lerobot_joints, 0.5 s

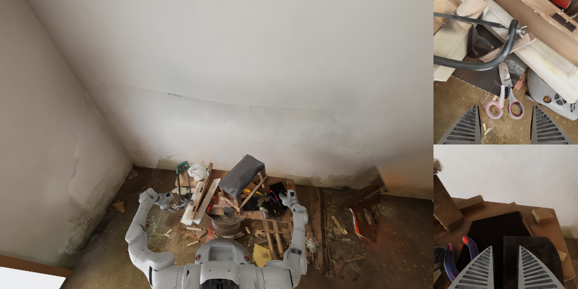R joints -62 -31 14 -70 10 -36 27, 633 -526 68, 74 0 -67, 0 -100 0, 38. L joints 31 55 49 -56 -5 11 -66, 534 407 45, 14 -31 -94, -91 -42 0, 82. Camera -67 -17 1460, 68 4 -73, 1 -100 -4
{"right_j1.pos": -62.0, "right_j2.pos": -30.5, "right_j3.pos": 13.9, "right_j4.pos": -70.4, "right_j5.pos": 9.5, "right_j6.pos": -36.1, "right_j7.pos": 26.7, "right_grip.pos": 32, "left_j1.pos": 31.3, "left_j2.pos": 54.8, "left_j3.pos": 49.2, "left_j4.pos": -55.8, "left_j5.pos": -5.0, "left_j6.pos": 10.7, "left_j7.pos": -66.0, "left_grip.pos": 69}

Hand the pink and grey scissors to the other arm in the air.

{"right_j1.pos": -60.1, "right_j2.pos": -30.3, "right_j3.pos": 12.9, "right_j4.pos": -66.1, "right_j5.pos": 9.0, "right_j6.pos": -33.4, "right_j7.pos": 26.8, "right_grip.pos": 33, "left_j1.pos": 29.6, "left_j2.pos": 55.0, "left_j3.pos": 53.6, "left_j4.pos": -54.8, "left_j5.pos": -7.6, "left_j6.pos": 10.1, "left_j7.pos": -63.6, "left_grip.pos": 70}
